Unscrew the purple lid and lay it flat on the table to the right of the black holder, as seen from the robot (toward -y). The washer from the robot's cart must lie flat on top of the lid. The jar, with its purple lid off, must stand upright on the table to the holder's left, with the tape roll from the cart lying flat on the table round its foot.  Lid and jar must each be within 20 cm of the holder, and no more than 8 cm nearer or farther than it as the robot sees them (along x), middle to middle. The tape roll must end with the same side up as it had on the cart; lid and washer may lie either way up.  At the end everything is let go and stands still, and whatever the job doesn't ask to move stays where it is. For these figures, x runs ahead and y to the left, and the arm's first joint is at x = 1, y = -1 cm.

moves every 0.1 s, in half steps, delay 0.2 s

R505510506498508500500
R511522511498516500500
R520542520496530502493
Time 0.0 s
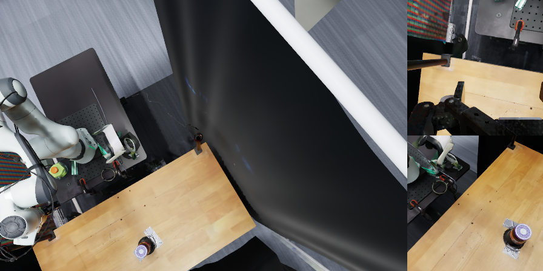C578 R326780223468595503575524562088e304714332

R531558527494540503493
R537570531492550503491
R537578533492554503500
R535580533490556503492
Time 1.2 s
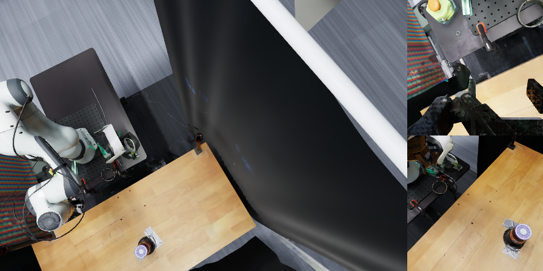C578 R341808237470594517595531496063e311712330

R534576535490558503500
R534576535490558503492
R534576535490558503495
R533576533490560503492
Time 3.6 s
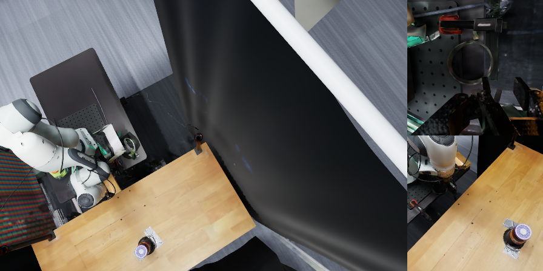C578 R358865259488596525545528415035e327709304

R495522507
R495518507
R494514505
R494508503
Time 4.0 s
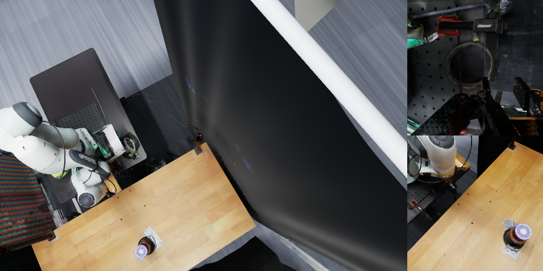C578 R358867259488596525545528415035e328709301

R496504500
R496502500
R496500500
R496500500
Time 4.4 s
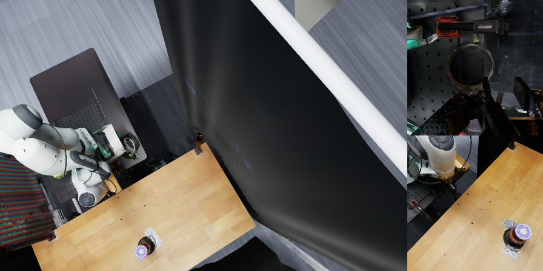C578 R358868260488596525545528415035e328709300

R496500500
hold
hold
hold
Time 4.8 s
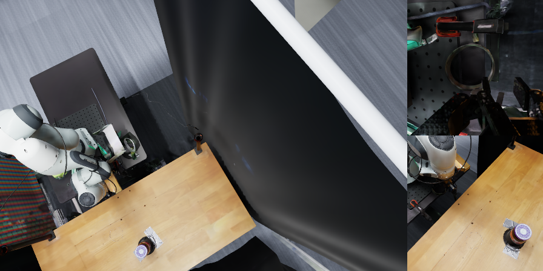C578 R358868260488596525543528414035e328709300

hold
R496518502
R495540507
R491560513
R492570517
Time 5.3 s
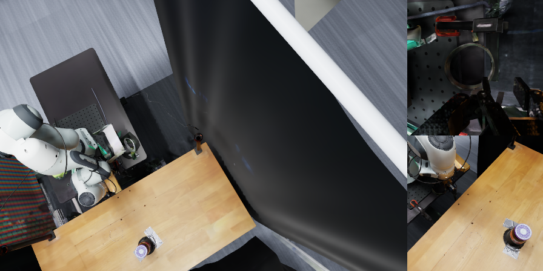C578 R358870260488596524543526414035e329709297

R494568519
R499552514
R501544512
R501538508
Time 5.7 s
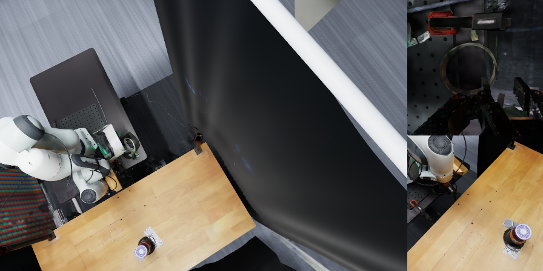C578 R356878262488597523543526414035e331711288

R500534504
R500530502
R500528502
R500526502
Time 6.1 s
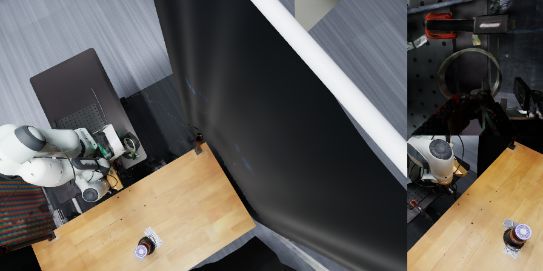C578 R355882263488596524543526414035e332713280

R502526502
R502526504
R504522502
R504518502
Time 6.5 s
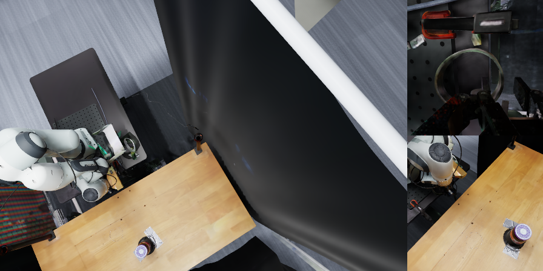C578 R355884264488596524543527414035e332715275

R504512500
R504510498
R504508496
R502508496500498502465
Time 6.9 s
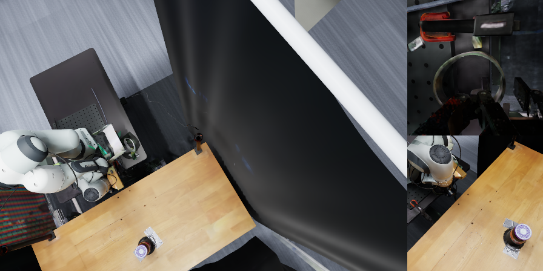C578 R355886264488596524543527414035e333716273

R502506498502500502465
R502504500502500502468
R500502500502500500477
R498500500500500500486
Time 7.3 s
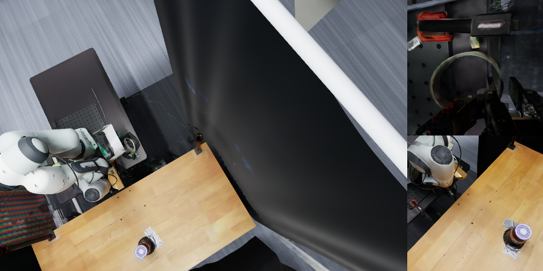C578 R355886264488596524543527414018e334717272

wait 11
R502478496
R503456490
R516418476
R526386461
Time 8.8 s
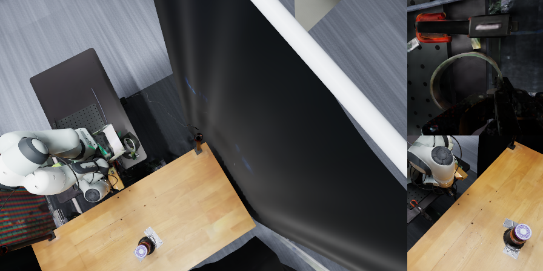C578 R356886264488596525542528414004e333716275

R556378440494492499496
R582382430489488495496
R596412434489488493496
R603444446493488493496
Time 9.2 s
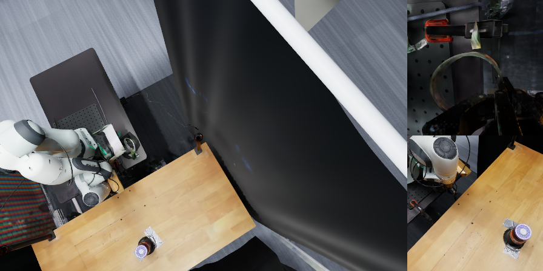C578 R361872257487596523544526414004e331711288

R604468458497490492496
R580486474501492494496
R582494474502494496496
R590498471502494496496
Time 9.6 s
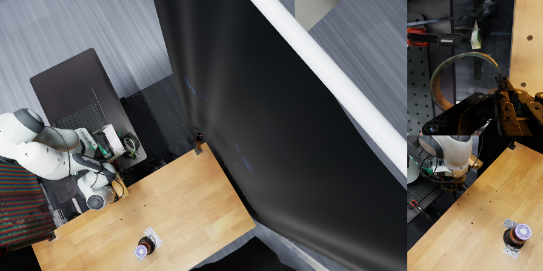C578 R373865248489598516550519415004e331710294

R603496466499492494496
R588498473502496496496
R592500473501496494496
R595500469501494494496
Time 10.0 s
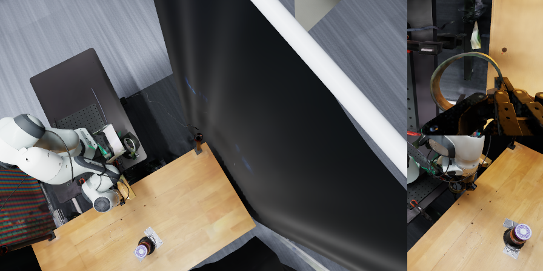C578 R383864243490599513554516417004e332711289

R605498464499494494496
R588500473502496496496
R590500471502496496496
R591502465502496496496
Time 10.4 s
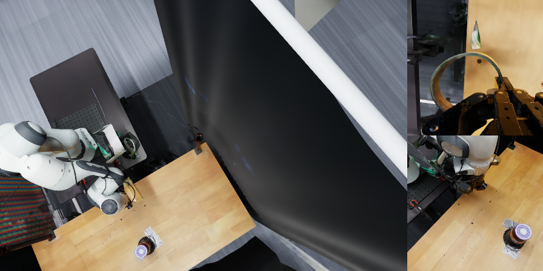C578 R393863238492599510557513419004e334713282

R598500456502494496496
R581502466
R583504462502496496496
R584506458502496496496
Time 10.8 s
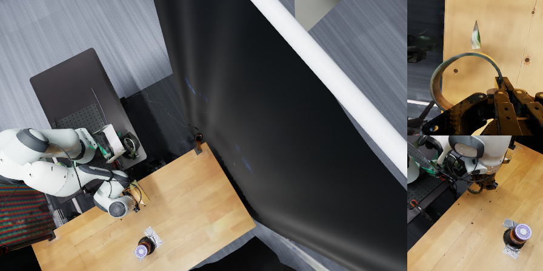C578 R404862233494600508560510421004e336716276

R594506451500494496496
R577506462
R578508458502498498496
R582510452502496498496
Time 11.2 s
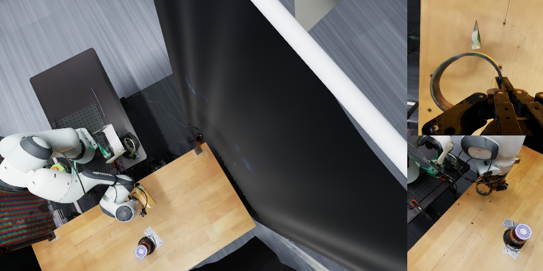C578 R413862227496600505563506423004e339719270

R589510441502496498496
R574510455
R576514450502498498496
R575516446502496498496
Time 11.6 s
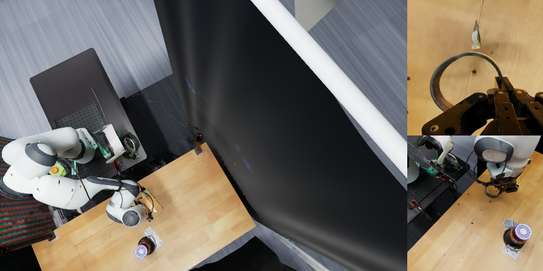C578 R422861219497600503566504425004e343724264

R582516438
R568516451502498500496
R569518445502496500496
R570520439
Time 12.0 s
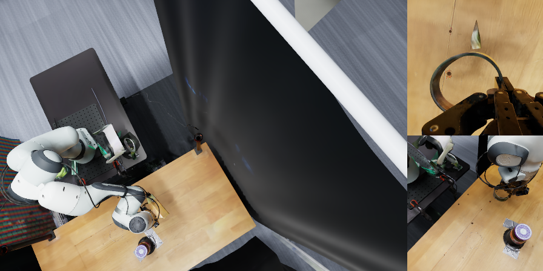C578 R430862211498600502567502426004e346729259

R576520430502494500496
R563520444504494500496
R563524442504492500496
R564526437504492500496
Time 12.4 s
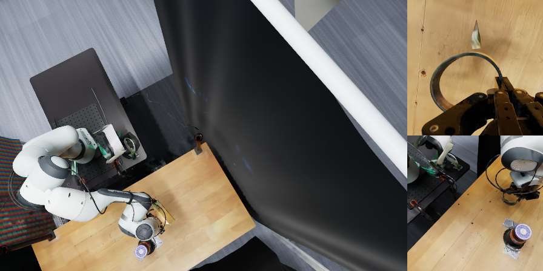C578 R438862202499600500568501427004e351735254

R571526427504492500496
R561524442504494500496
R561534442504492498496
R562544440504492498496
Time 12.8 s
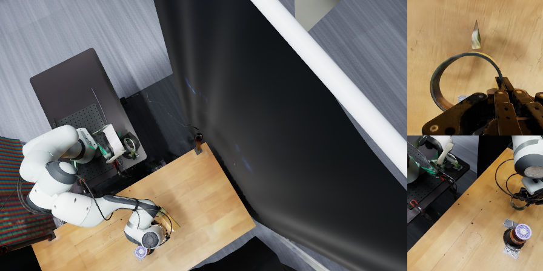C578 R445863193499600499570500428004e355742250

R560548440504492500496
R553562451504494500496
R545570463504494500496
R536574474504494500496
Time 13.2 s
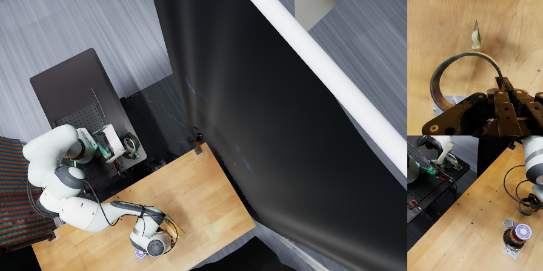C578 R451867185500600498571499430004e359751247

R527564483504496500496
R519554490
R516544494
R514538499
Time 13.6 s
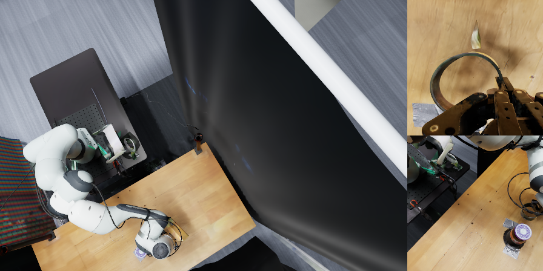C578 R454875182500600499572499430004e363759244

R512536499
R512532501
R512532501
R512534501
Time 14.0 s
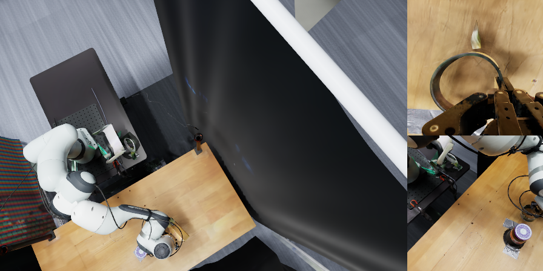C578 R454878182499600499572500430004e364762244

R512536501
R512532501
R512528501
R512522501
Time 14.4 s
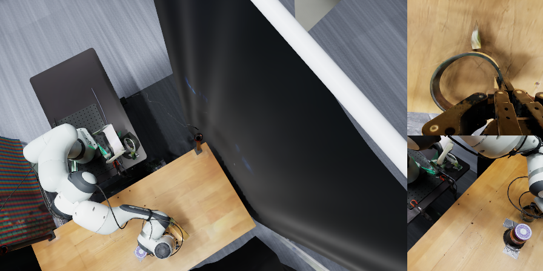C578 R454880182499600499572500430004e364764244

R512520499
R512518499
R512518501
R510518501
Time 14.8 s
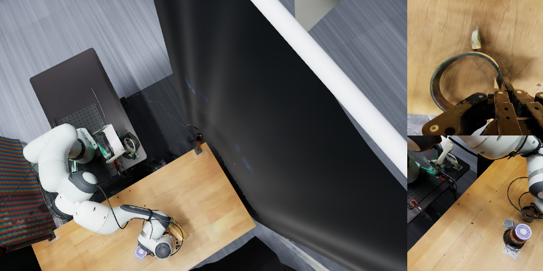C578 R454880181499600499572500430004e365765244

R508514501
R506508501
R504504502
R502504504
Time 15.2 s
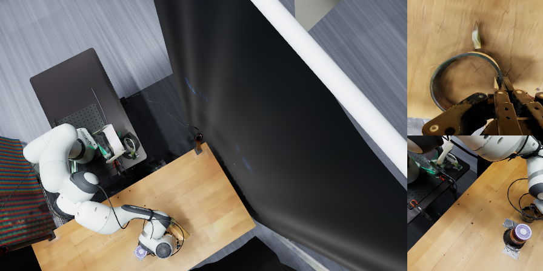C578 R455882181500600499573500432004e365766243

R500504504
R500504504
R500504504
R500504504
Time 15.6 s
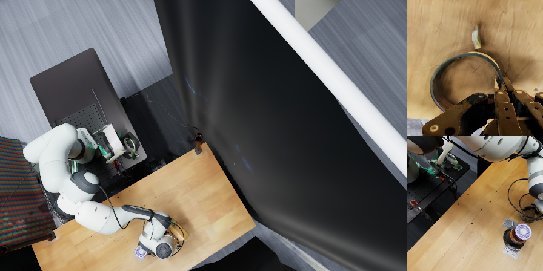C578 R455882181500600500573500431004e365766243

R500504504
R500504504
R500504504
R500504504
R500504504502500502522
R500504504502500502522
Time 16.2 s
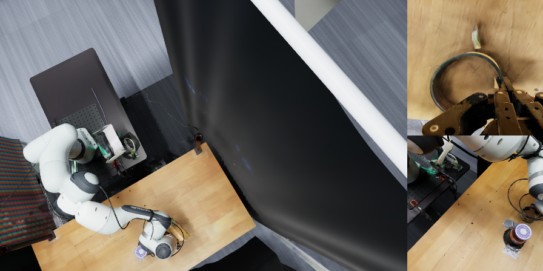C578 R455882181500600500573500431004e366767243

R500502504500500502521
R498494498500500500511
R495488494
R493486493
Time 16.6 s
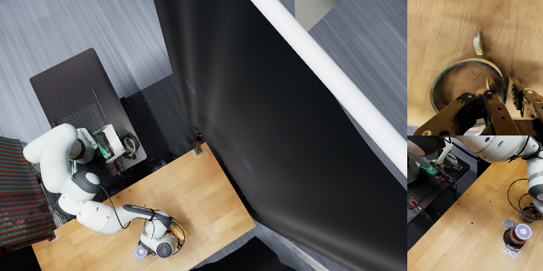C578 R456884183500600501573501431027e366768243

R495486494
R496488496
R494490501
R494492503
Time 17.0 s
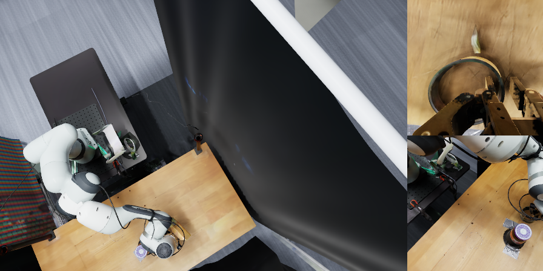C578 R456884181500600500572500431026e366768243

R494492505
R495494507
R495474507
R495454509
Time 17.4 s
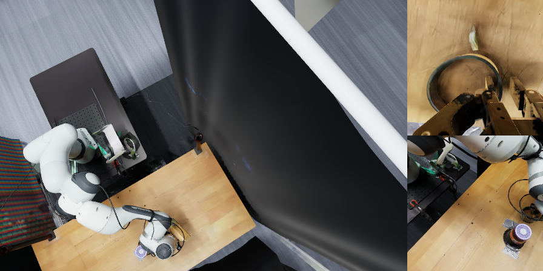C578 R456883181500600500572500431026e366767243

R491418507500506502513
R486388505502514502513
R476364504502528502531
R470354503500538502521
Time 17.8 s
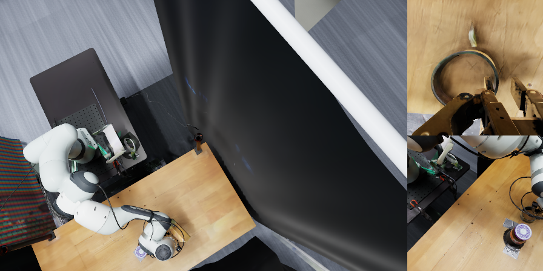C578 R456874180500600500571500430037e365762245

R452358499500544502540
R435366496500544502535
R419400490500536502532
R408430485498530502524
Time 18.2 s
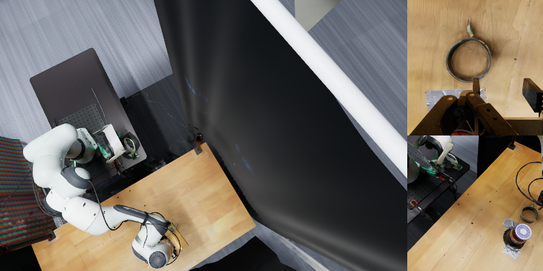C578 R452852179501600501558500419064e360751248

R404454481498524502515
R400476482498518502506
R402486481498514500500
R408492479498510500500
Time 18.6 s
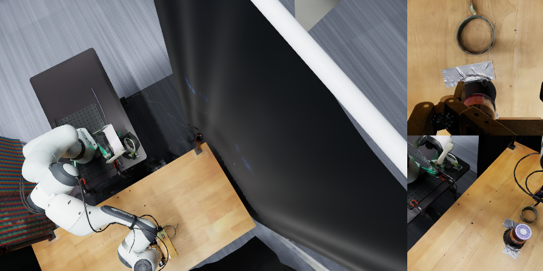C578 R439841175500600501549501413088e353740250

R434496484496506498500
R444498485
R454500486
R458500486
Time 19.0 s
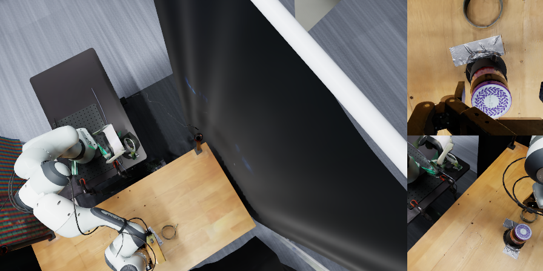C578 R426840172498600502544503410088e347735252

R462500486
R468500485
R479500488
R485500489
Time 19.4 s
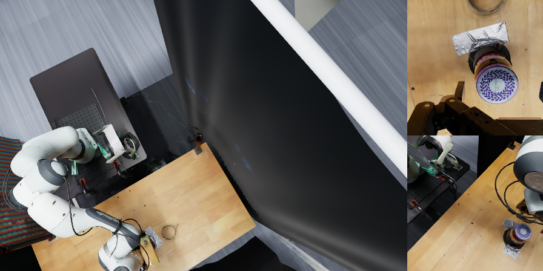C578 R420840171498600502544503410088e345733253

R489500489
R489498489
R487498487
R487498487
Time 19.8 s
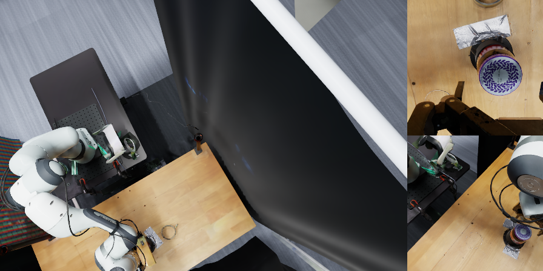C578 R417840170498600502544503410088e343732253

R493500489
R499500490
R503500492
R505500491
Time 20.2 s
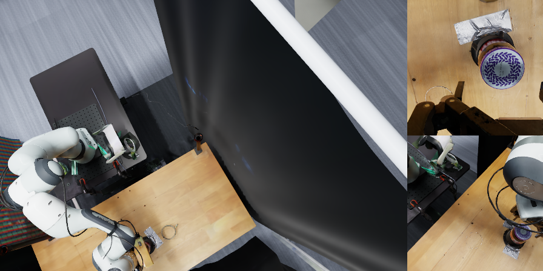C578 R414840170498600502544503410088e342731254

R505498491
R503498494
R502500496
hold
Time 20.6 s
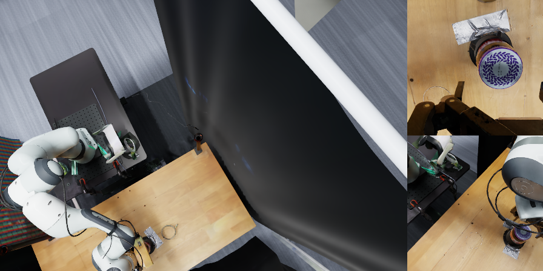C578 R415840169499600500545501410088e342731254

hold
hold
hold
R506522497
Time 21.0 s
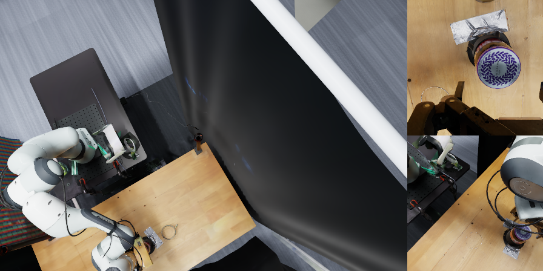C578 R415840169500600500545500411088e342731254

R510544495
R512562495
R513576493
R513576491
R511568491
R511548489
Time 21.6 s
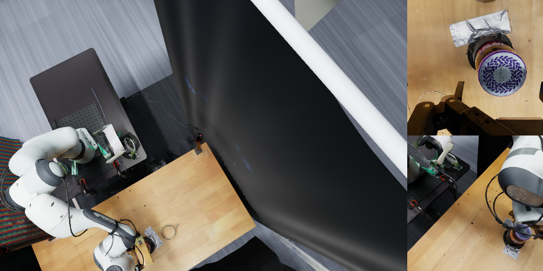C578 R415848169501600500545500411088e343733252

R509528489
R509516489
R509508489
R507508489
